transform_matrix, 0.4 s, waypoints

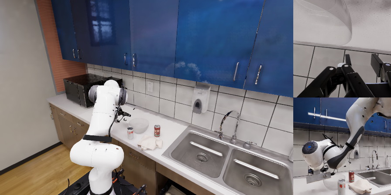R 646 400 138, 80 -20 -57, 13 98 -17, 39. Camera -327 -530 856, 75 55 -37, 59 -81 0
matrix: -0.588 0.126 0.799 0.646 -0.060 0.978 -0.198 0.400 -0.806 -0.165 -0.568 0.138; gripper: 0.039

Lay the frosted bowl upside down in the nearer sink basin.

matrix: -0.589 0.124 0.799 0.673 -0.062 0.978 -0.198 0.377 -0.806 -0.165 -0.568 0.094; gripper: 0.040
